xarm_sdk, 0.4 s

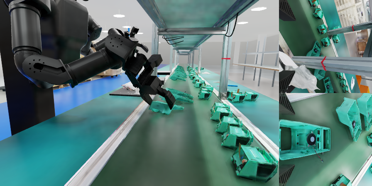R 480 -21 20, 31 56 -77, 87 -49 0, 108. L 276 556 278, 72 -38 -58, -50 -86 -6, 108. Camera 560 -832 238, -22 96 -18, 97 23 0
right.set_servo_cartesian([480.4, -21.3, 19.8, 179.9, -39.6, 61.0])
right.set_gripper_position(850)
left.set_servo_cartesian([276.0, 555.5, 277.9, -174.1, -54.5, -34.9])
left.set_gripper_position(850)

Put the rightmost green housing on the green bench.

right.set_servo_cartesian([480.1, -21.0, 19.5, 180.3, -39.8, 61.2])
right.set_gripper_position(376)
